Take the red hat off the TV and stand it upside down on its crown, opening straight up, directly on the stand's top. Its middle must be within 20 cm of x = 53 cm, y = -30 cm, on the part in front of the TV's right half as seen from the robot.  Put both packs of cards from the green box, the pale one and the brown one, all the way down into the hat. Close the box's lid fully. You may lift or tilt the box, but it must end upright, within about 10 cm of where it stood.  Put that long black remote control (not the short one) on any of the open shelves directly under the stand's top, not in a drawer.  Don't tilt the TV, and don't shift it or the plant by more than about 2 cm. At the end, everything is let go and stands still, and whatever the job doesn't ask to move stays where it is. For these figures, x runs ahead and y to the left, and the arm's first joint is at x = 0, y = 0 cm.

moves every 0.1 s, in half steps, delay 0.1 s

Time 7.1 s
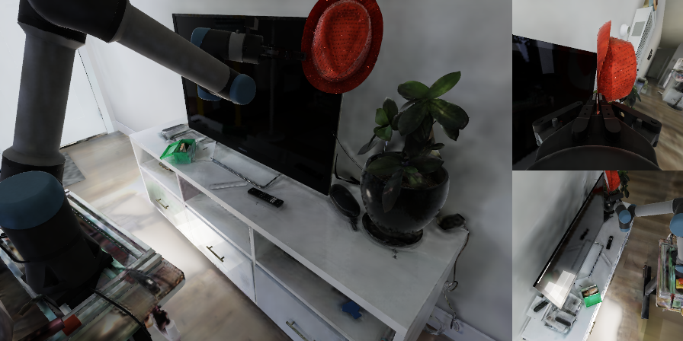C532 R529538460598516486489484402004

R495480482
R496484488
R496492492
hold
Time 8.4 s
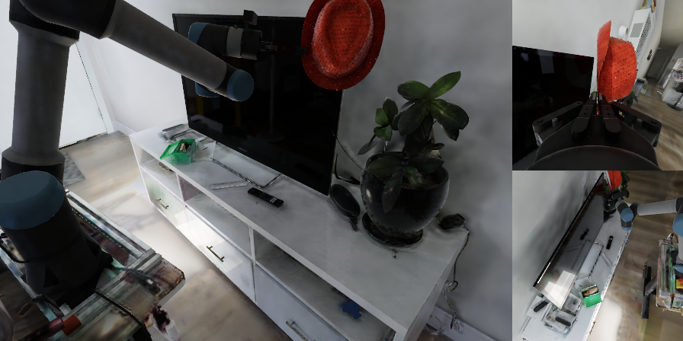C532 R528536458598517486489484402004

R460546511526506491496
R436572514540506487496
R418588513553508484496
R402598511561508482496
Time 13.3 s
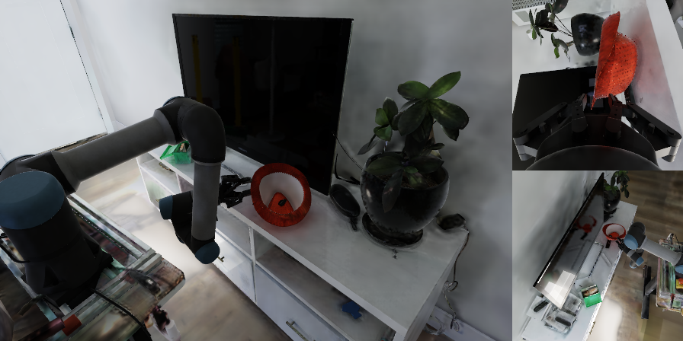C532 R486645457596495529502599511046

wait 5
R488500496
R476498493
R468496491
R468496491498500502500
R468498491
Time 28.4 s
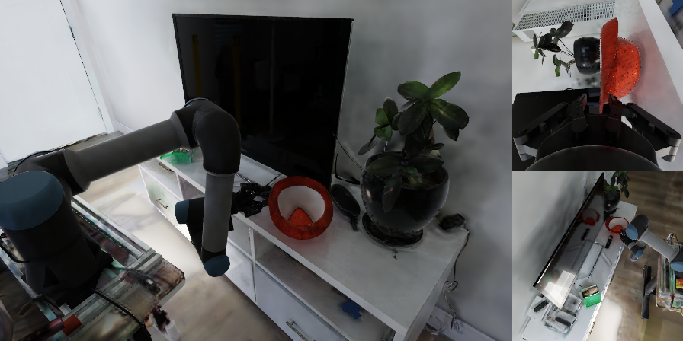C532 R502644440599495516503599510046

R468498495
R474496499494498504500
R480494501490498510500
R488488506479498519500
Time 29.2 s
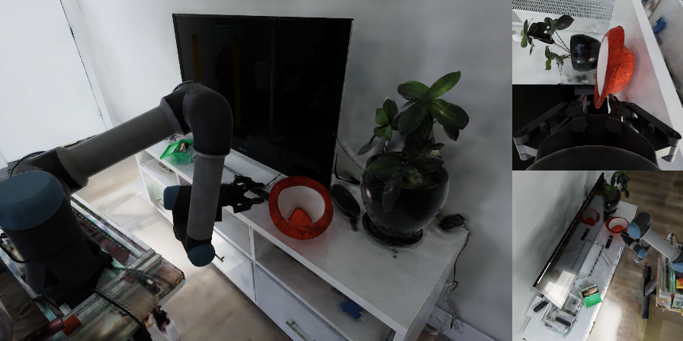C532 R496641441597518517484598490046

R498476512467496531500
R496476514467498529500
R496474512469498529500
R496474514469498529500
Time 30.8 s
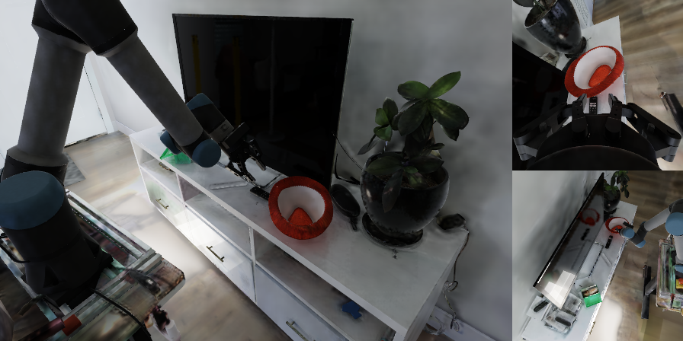C532 R493627448559579483434535433046

R502494504
R502496502
R502496502
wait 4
R500500504498498500500
R497502518496492502500
R495508538492484506500
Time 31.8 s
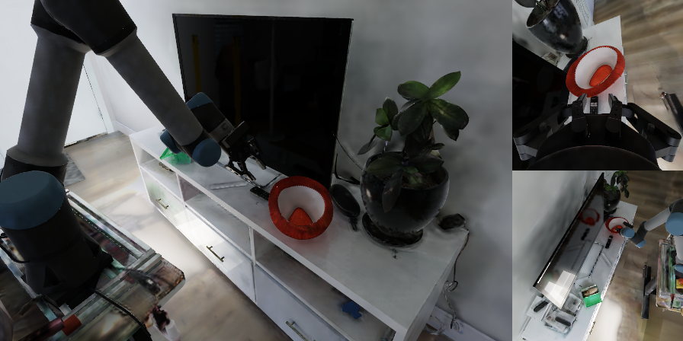C532 R494626449559579484436535432046

R490516560490474512500
R485522580485464516500
R477526595481454519500
R468530611477446519500
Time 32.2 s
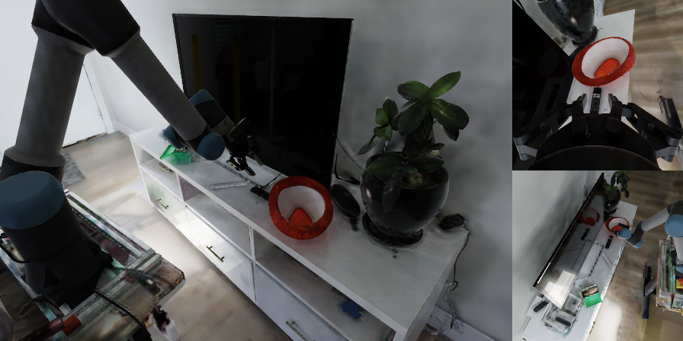C532 R491629465555583490452522415046

R460532623475440521500
R450534634475434521500
R437534640473428523500
R423536646473424523500
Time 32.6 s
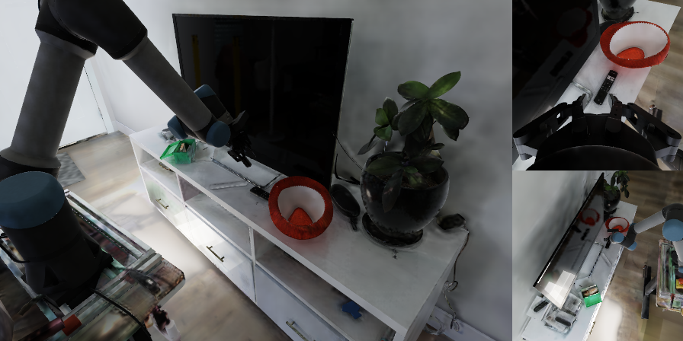C532 R484633486547588497483506402046

R409534647473420523500
R397532647473418523500
R385530642475416523500
R377528636475416523500
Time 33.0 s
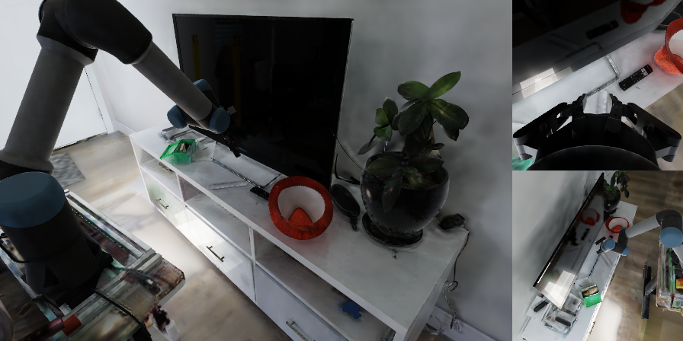C532 R467638512534594503534491406046

R368526628477416521500
R362524618479416521500
R358520607481418519500
R359518595483422519500
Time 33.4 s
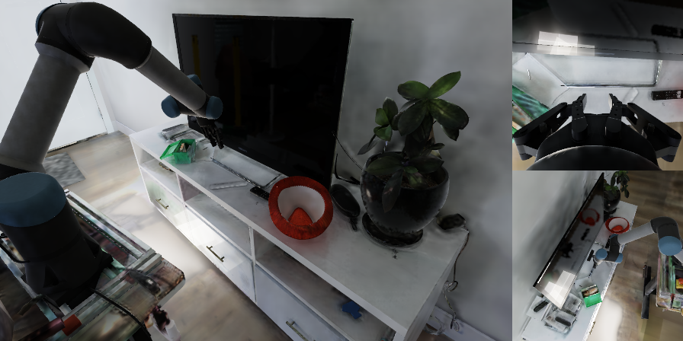C532 R443640534519598505577488438046

R361516583485428518500
R366516570485432518500
R372512560487438516500
R384510548490446514500
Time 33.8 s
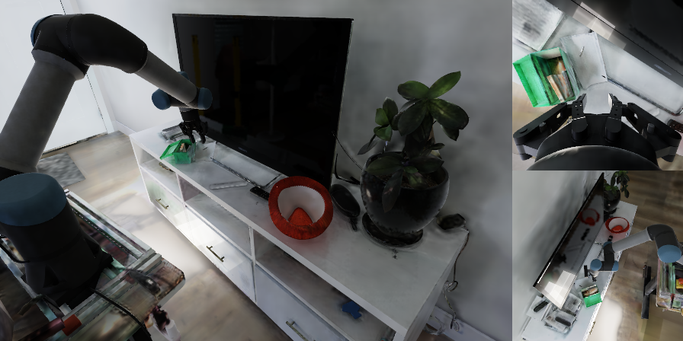C532 R419641548507600503597493477046

R401510537494454512500
R419510525494462510500
R439510518496472508500
R462508511496484504500
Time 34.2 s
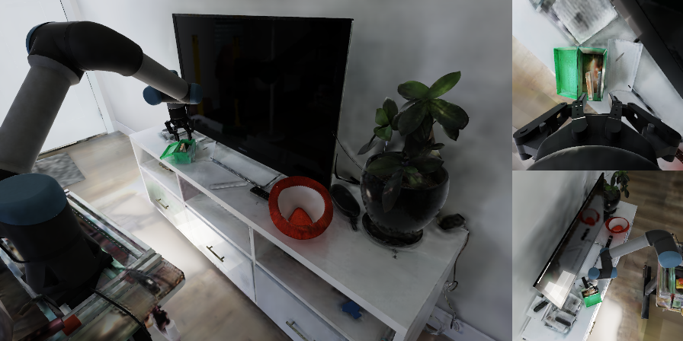C532 R403641554501600501600499502046

R482510503498494502500
R492510498
R498510496
R498510496
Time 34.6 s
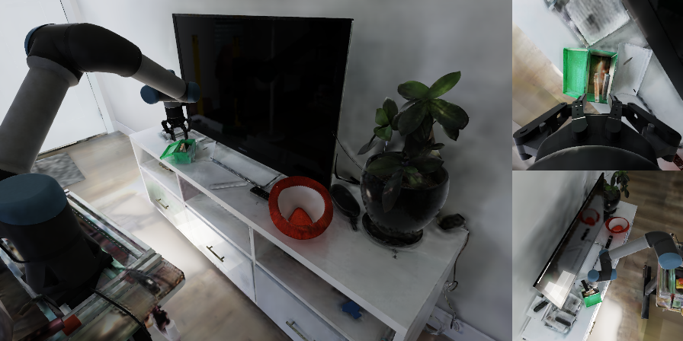C532 R401641555500600500600500505046

R498510496
R498510496
R498508498
R498504498
hold
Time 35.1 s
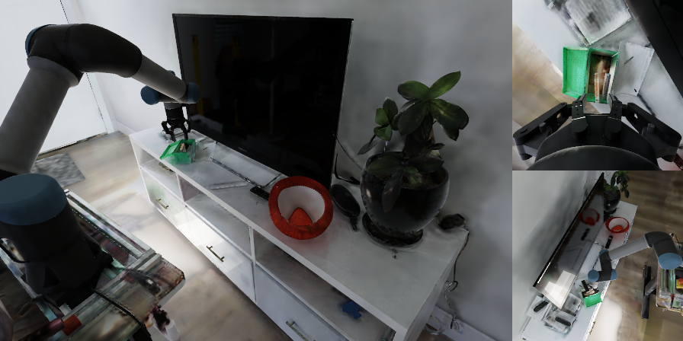C532 R401642555500600500600500505046

hold
hold
hold
R500510506500496500482
R498522510500494500482
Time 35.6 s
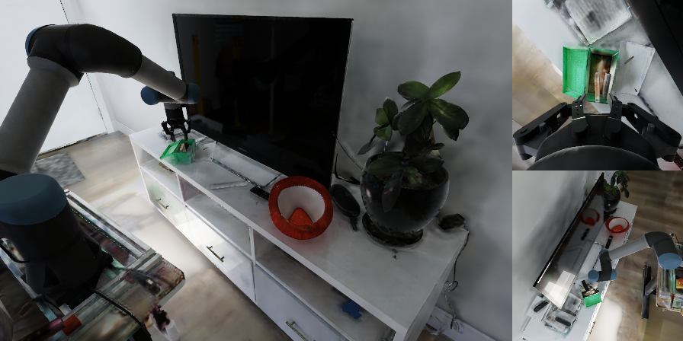C532 R401643555500600500600500505045

R497530516500492500483
R498522512
R500518510
R500518506
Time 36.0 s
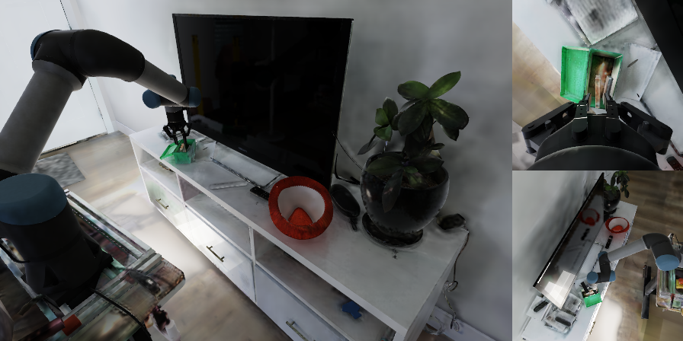C532 R401647556500600499600500509028

R500522506500498500495
R500522504500498500495
R500522504502498500495
R500522504
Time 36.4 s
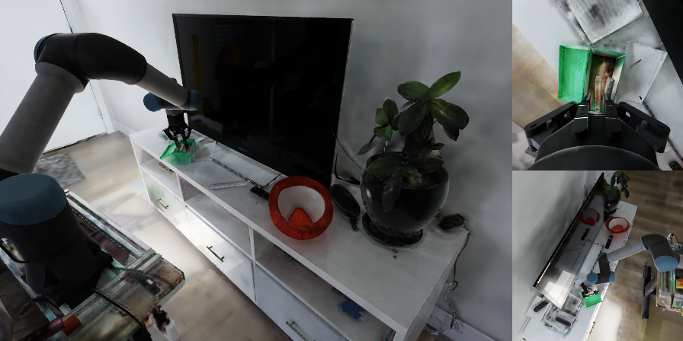C532 R401651557500600499600500509023

R500516502500500500477
R500508500500500500477
R500502500500500500478
R500500502500500500488
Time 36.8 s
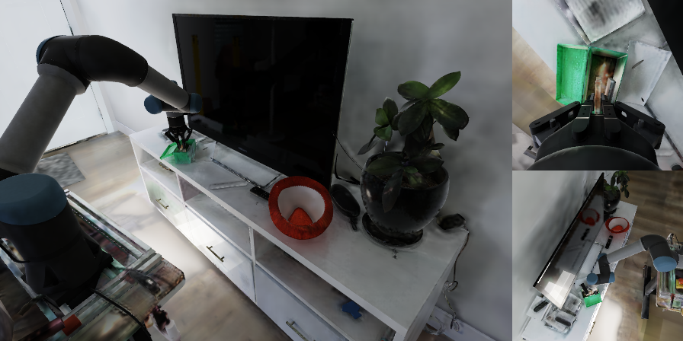C532 R401653557500600500600500509012

R500500500500500500488
R500502500500500500488
hold
hold
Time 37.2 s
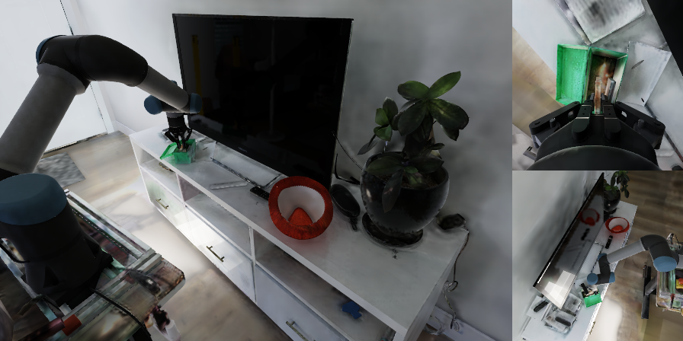C532 R401653557500600500600500509012

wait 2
R500488500
R500476500
R500466500
R502460502
R502458504
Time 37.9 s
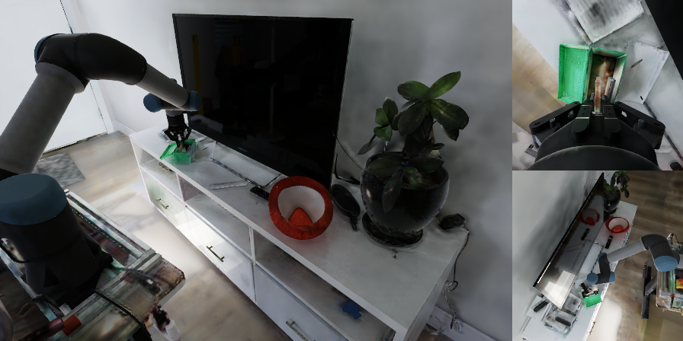C532 R400650556500600499600501509012

R502454506
R502460506
R502458506
R502456506
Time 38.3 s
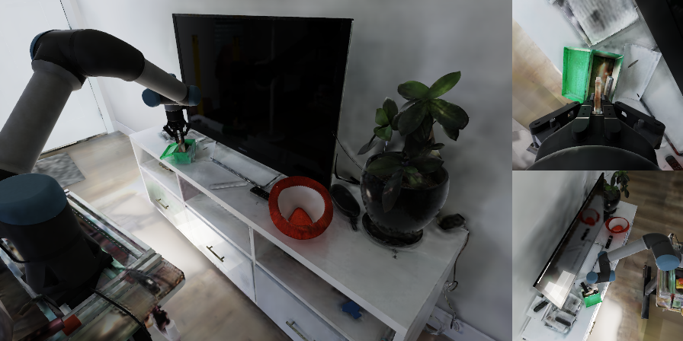C532 R400645556500600499600501509012

R502452506
R502452506
R502454506
R502454504
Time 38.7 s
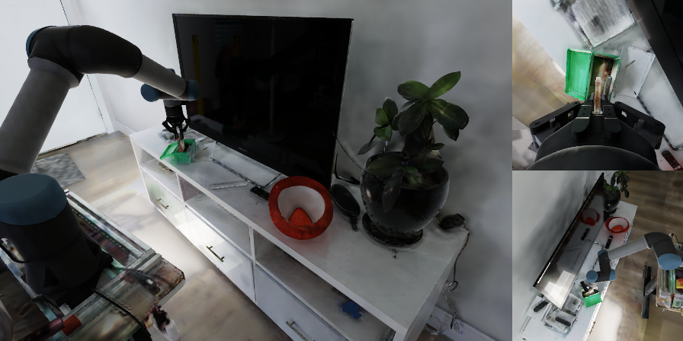C532 R400638556499600499600501509012

R502456504
R498458502
R494462498
R490462494
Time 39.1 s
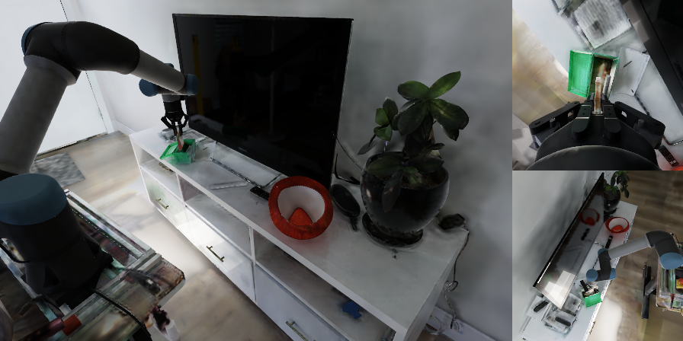C532 R400634556500600499600501509012

R488466492
R492474496
R496482500
R500488502
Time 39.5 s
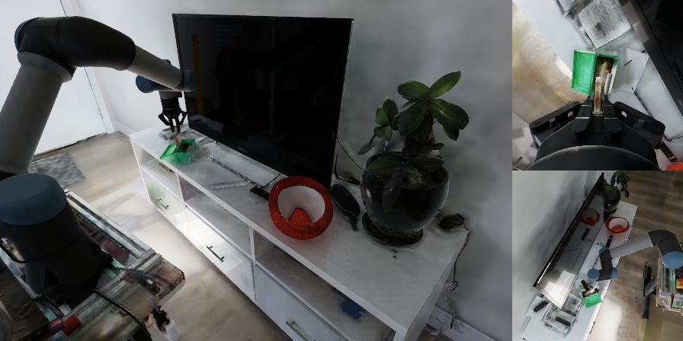C532 R398631555500600499600500509012

R500488502
R500492502
R500496500
R500498500
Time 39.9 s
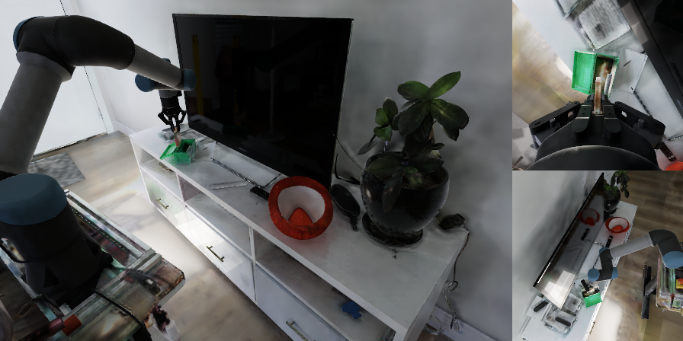C532 R399630555500600500600500509012

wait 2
R514498498
R554494488502498498490
R615488472506498498490
R678482448508498496490
R727478419510498494490
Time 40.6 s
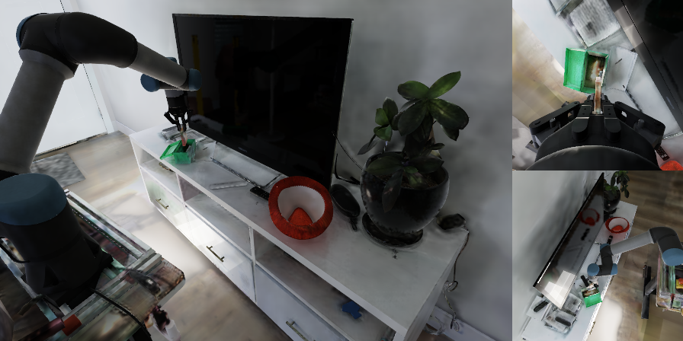C532 R415628551501600503599499510012

R760474386510498490490
R779472353510496486490
R684480394506498490490
R682480372506498488490
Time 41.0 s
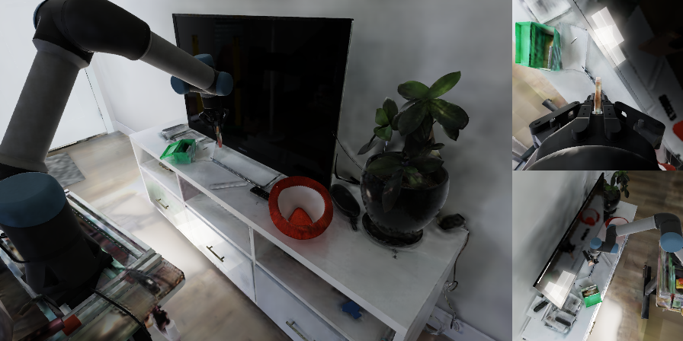C532 R460623529507599509599491512012

R694478334504498486490
R673480350504498488490
R657478335502498488490
R654478309501498484490
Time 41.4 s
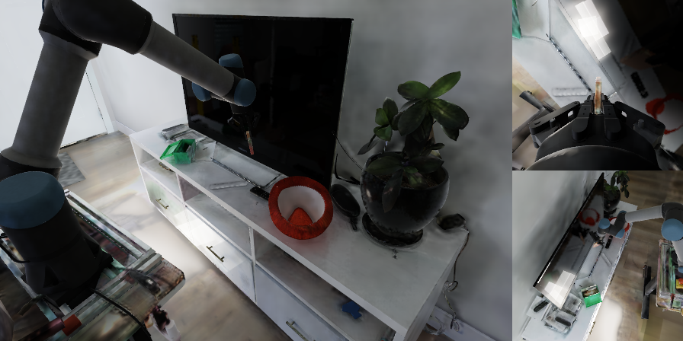C532 R486620506514598512598485513012

R636480326500498486490
R612482326498498486490
R600482311496498486490
R618478246493500480490
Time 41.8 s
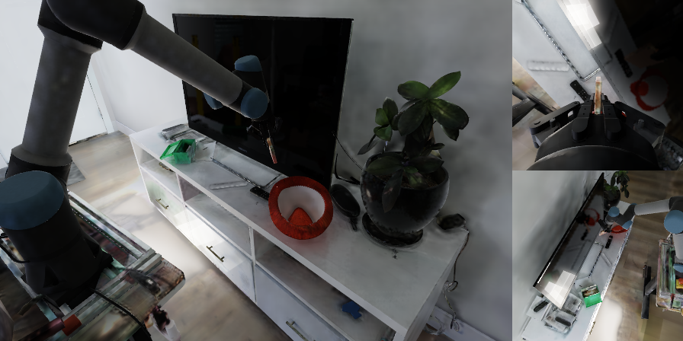C532 R514616465525596511595474515012

R585480275493500482490
R558484310492500486490
R537488357492500490490
R519494411494500494490
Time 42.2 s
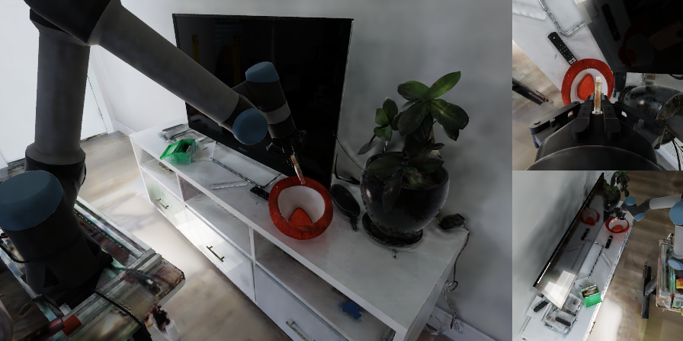C532 R524613435533594507593467516012

R507498460
R502500486
hold
hold
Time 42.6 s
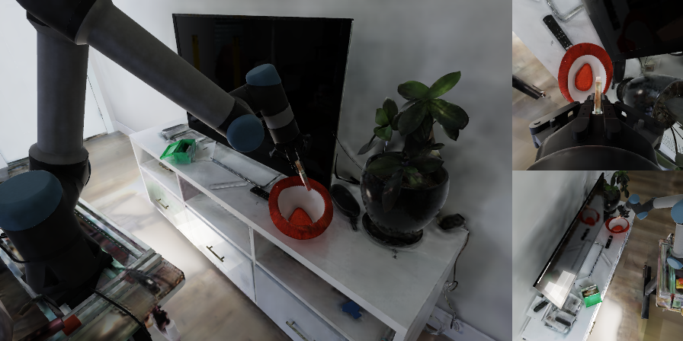C532 R525612430534594506593466516012

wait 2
R508538504500502500490
R523618517500506500490
R527692527500512502490
R519684525500510502490
R506604512500506500490
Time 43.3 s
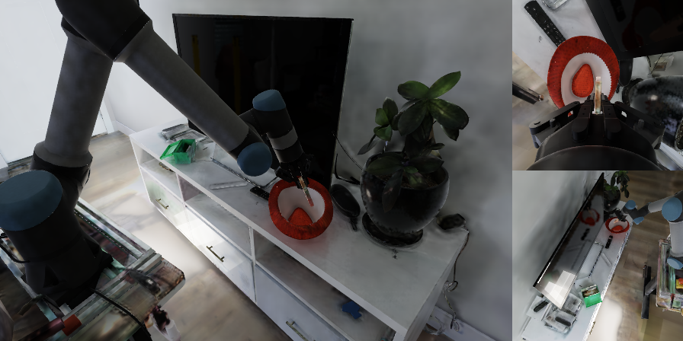C532 R528638433534594504593466511012

R502532504
hold
R500504502
hold
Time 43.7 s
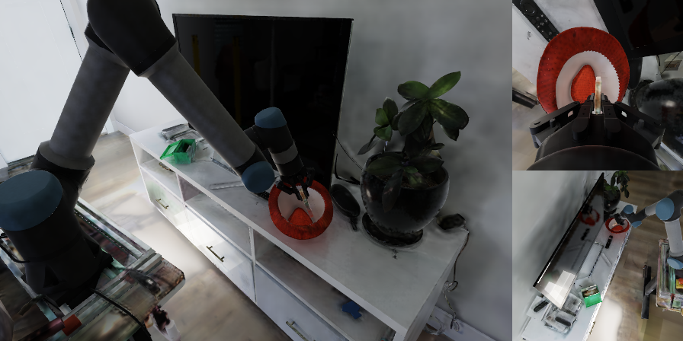C532 R528642434534594504593466511012

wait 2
R500510500
R500516500
R500520500
R500518500
R500516500
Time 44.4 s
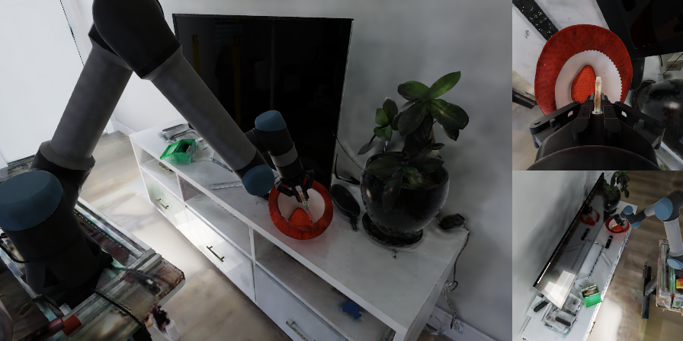C532 R528644434534594504593466511012

R500516500
R500510500
R500506500
R500500500500500500520
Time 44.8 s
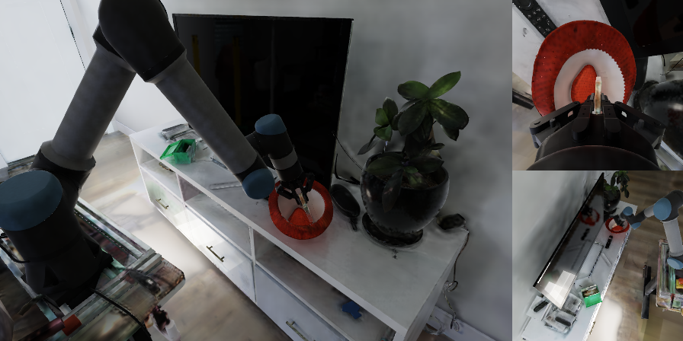C532 R528646434534594504593466511012

R500500500500500500520
R500500500500500500520
R500500500500500500512
hold
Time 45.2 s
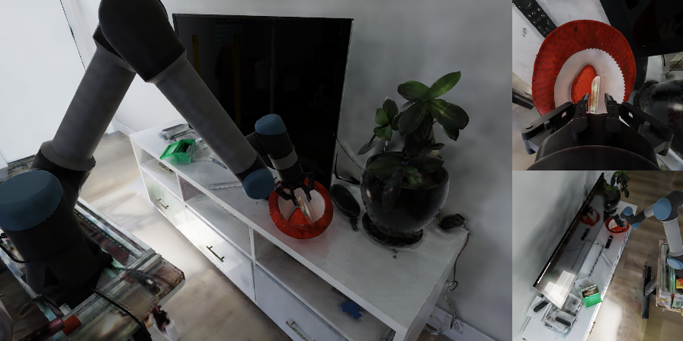C532 R528646434534594504593466511031

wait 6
R500488500
R500476500
R500466500
R500472500
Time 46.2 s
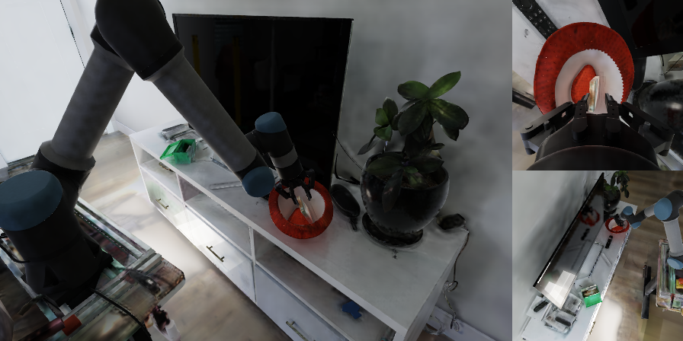C532 R528644434534594504593466511032

R498474498500500500505
R496474496500500500505
R490468492500500500528
R488468490500500500524
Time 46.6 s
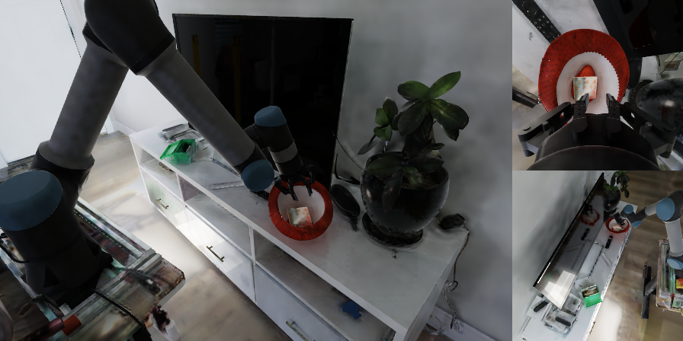C532 R528639433534594504593466511044

R486468486500500500522
R486468486500500500511
R484468485
R484468485500500500525
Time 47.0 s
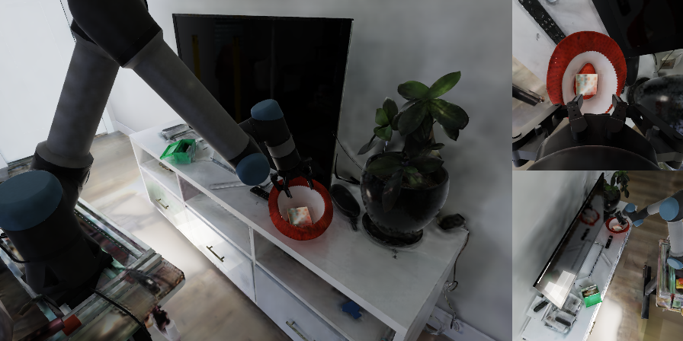C532 R526634431534594504593466511060

R486468486500500500524
R486468486500500500523
R486468486500500500512
R484470485
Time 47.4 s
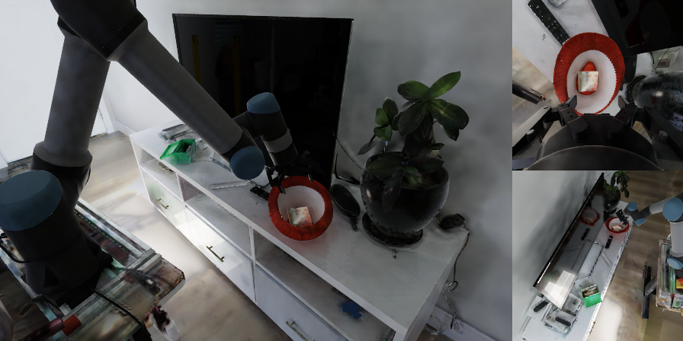C532 R523629429534594504593466511084

R488480490
R494490494
R498498498
hold
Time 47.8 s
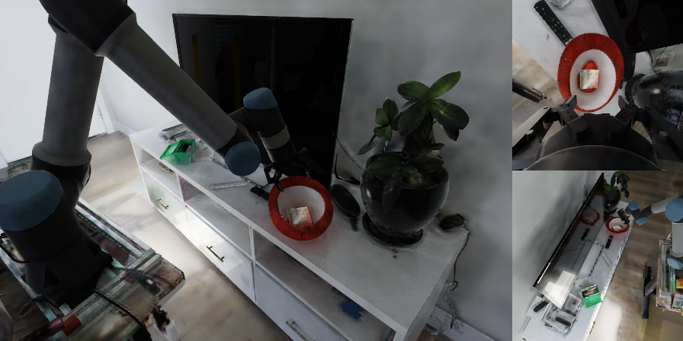C532 R522626428534594504593466511085

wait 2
R495500522500494502500
R483508583500480502500
R460518671498458504500
R426530748496440506500
R388536790496428508500
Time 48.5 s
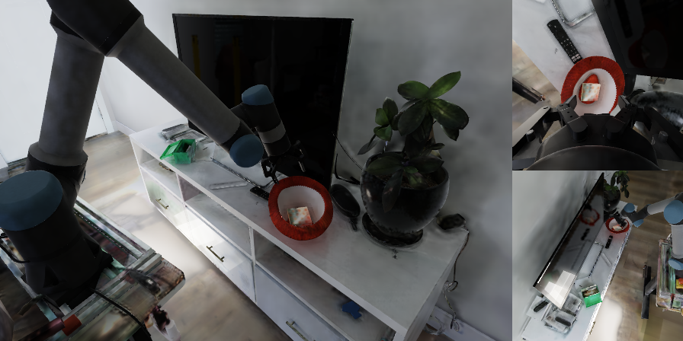C532 R513629459530595511588469536085

R416526695498452506500
R396528689498452504500
R380530682496452504500
R345536717496442504500
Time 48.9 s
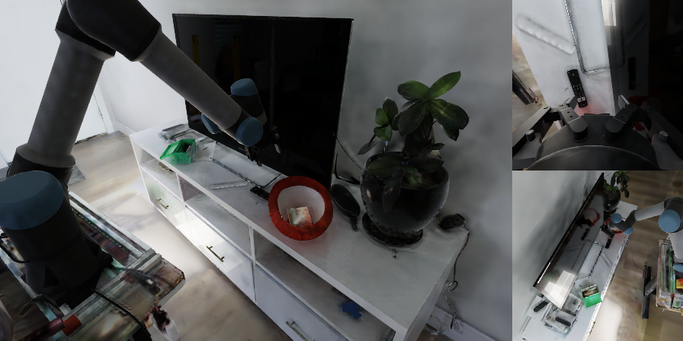C532 R496634491523596517575471560085

R387526640496460504500
R444514564498482502500
R485506518
R498504502
